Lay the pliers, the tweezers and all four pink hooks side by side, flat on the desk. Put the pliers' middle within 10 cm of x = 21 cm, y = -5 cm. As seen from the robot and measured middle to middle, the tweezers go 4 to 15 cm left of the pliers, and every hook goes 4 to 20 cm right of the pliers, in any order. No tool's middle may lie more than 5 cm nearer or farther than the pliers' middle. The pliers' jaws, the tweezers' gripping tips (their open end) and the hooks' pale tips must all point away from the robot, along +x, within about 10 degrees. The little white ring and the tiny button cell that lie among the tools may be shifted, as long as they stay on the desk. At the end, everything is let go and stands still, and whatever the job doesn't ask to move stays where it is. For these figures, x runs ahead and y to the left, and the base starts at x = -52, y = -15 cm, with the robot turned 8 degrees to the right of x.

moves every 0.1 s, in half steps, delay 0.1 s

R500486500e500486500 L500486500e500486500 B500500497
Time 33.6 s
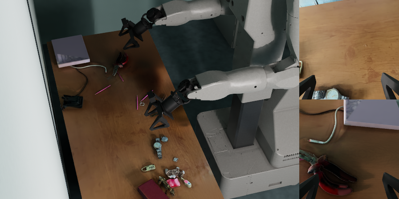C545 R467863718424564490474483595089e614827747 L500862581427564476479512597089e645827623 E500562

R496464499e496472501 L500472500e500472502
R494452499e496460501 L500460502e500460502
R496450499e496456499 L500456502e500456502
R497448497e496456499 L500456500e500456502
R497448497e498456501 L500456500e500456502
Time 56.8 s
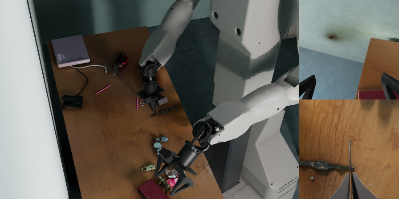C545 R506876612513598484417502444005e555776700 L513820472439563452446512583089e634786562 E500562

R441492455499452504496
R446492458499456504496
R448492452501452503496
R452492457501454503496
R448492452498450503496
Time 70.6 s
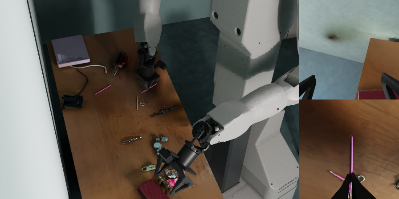C545 R495876646501600501564501423003e507743719 L512820472439563452446512584089e634786562 E500562

R363500469499528502498
R363500469500530500498
R377516471499526502498
R388532472499522502498
R435540477500514500498
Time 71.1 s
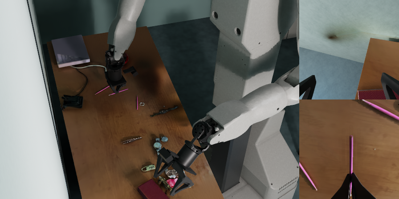C545 R461878641499600501542501409003e502747708 L512820472439563452446512584089e634786562 E500562

R472544481498508499498
R497534486
R505526496
R503514499
R500508500
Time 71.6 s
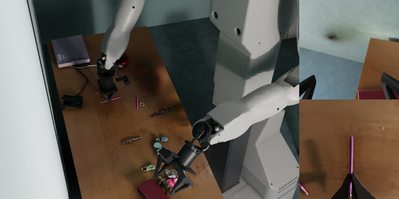C545 R455885637501600500536499407003e502753697 L512820472439563452446512584089e634786562 E500562

R499504502
hold
hold
hold
R500500500502498501522
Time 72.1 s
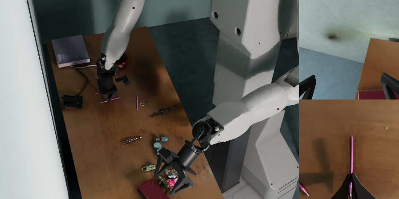C545 R455886637501600500536500407003e502754697 L512820472439563452446512584089e634786562 E500562

R499500502502500501522
R500500500500500500517
hold
hold
hold
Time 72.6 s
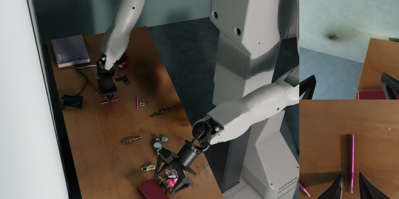C545 R455886638500600500536500407023e501753698 L512820472439563452446512584089e634786562 E500562

hold
R498488503
R494478508
R492448512
R490422522502496501500
R476410552502482501500
R465412578502468501500
R456444596501460503519
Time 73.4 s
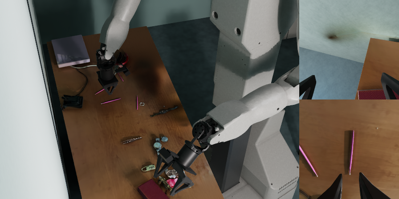C545 R456874638502600499542498409023e499746706 L512820472439563452446512584089e634786562 E500562

R452472601502458504519
R467512572503472502510
R484536533502486501500e486502481
R497534498e489510473
R496518481
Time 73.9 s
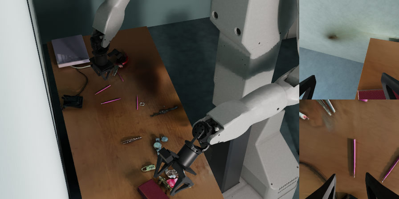C545 R448873661501600503566501425041e496736713 L512820472439563452446512584089e634786562 E500562

R491502482
R487496494
R493496500
R494496501
R494496501
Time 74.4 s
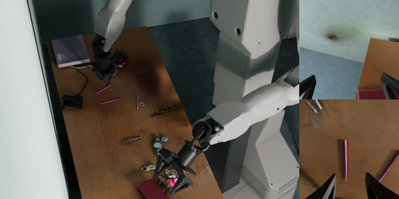C545 R449875657501600501567500426041e495738710 L512820472439563452446512584089e634786562 E500562

R494496501
R496496499
R497496501
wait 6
R496512499
R494526498
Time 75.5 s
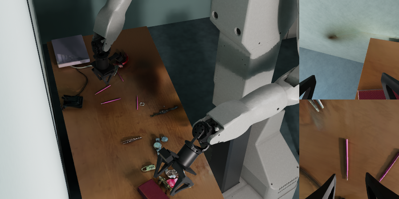C545 R449875658501600501567500426041e495738710 L512820472439563452446512584089e634786562 E500562

R485540497
R489548485
R494544481
R500538486
R501528491
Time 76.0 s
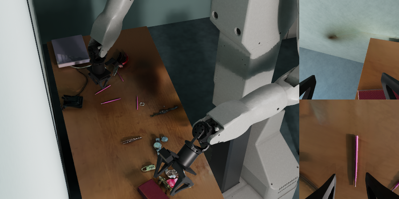C545 R444882658500600501567501425041e495744703 L512820472439563452446512584089e634786562 E500562

R502522497
R505514496
R505510496
R506506495e494498488
R505504496e494496491
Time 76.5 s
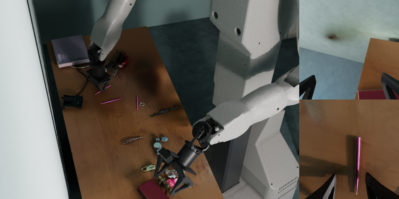C545 R443887658500600501567501426041e496747699 L512820472439563452446512584089e634786562 E500562

R500500493
R502500494
R503500495
R507502497
R504502498
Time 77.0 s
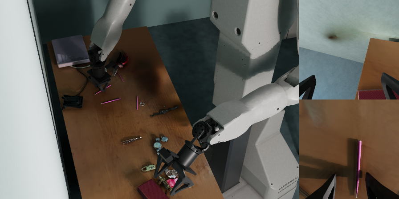C545 R444887658500600501567501426041e495746699 L512820472439563452446512584089e634786562 E500562

hold
hold
hold
hold
hold
R501500503501500498485
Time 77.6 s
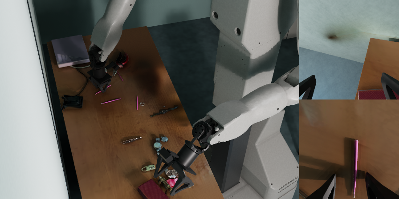C545 R444888657500600501568501426041e495747698 L512820472439563452446512584089e634786562 E500562

R499502502500500500485
R498502499500500500493
R502504497
R502502497500500500475
R501502496500500500475
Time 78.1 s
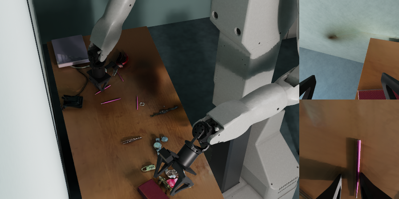C545 R443888658500600502567501426019e495747698 L512820472439563452446512584089e634786562 E500562

R505502493498500499489
R506502492
R506502492
R504500491
R505492493
R503482492
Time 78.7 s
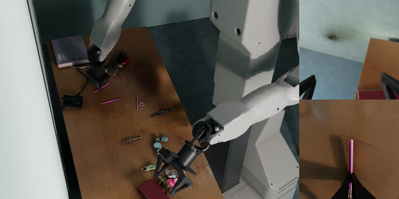C545 R443888658500600502567501426003e495746698 L512820472439563452446512584089e634786562 E500562

R501458498
R494438513
R484436530
R476444532505502503498
R484468523
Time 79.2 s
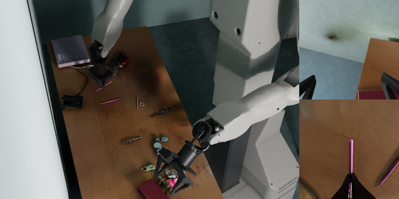C545 R447880654502600499568498427003e494742704 L513820472439563452446512584089e634786562 E500562

R493488514
R496496509
R497496508
R496496509
R496496509
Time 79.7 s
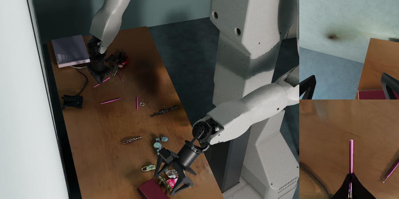C545 R444877657501600501567500426003e493739706 L512820472439563452446512584089e634786562 E500562

R496496509
R498498506
R498498503
hold
R502498497499502502498
R505498489499504502498
R522498462498514499498
R535500442500522500498
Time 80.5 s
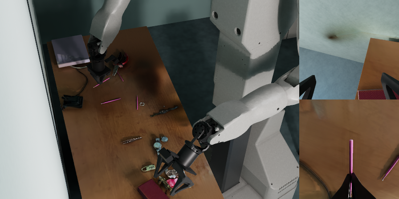C545 R444876656500600501566501425003e493739706 L512820472439563452446512584089e634786562 E500562

R556504422498528499498
R574510400498530496498
R573528405496528495498
R561542416497524498498
R541546448498516499498e512538457
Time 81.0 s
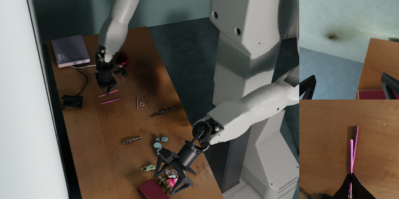C545 R455877636499600501543501410003e497746702 L512820472439563452446512584089e634786562 E500562

R524548475499508497498
R507534490
R493520503
R493510500
R497506498
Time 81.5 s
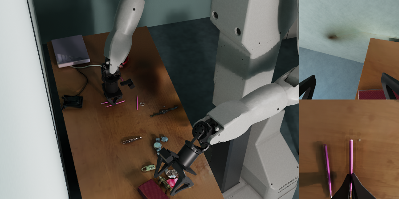C545 R460886632502600501538500407003e499753694 L513820472439563452446512583089e634786562 E500562

R499502497
R500500493
R501500496
R501500496
R499500497499500502522
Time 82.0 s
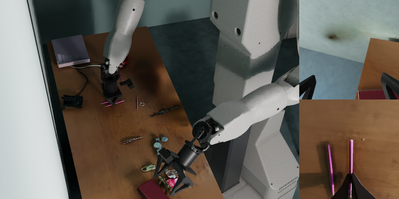C545 R460887632502600501537501407003e499753694 L513820472439563452446512583089e634786562 E500562

R499500497499500502522
R501500498500500500516
hold
hold
hold
